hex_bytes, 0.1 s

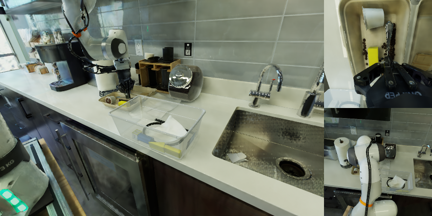R -217 357 842, 1 100 -3, 53 2 85, 6. Camera 407, -3 47 88, 100 6 0

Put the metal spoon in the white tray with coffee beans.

7FC7F4822800800800FEA
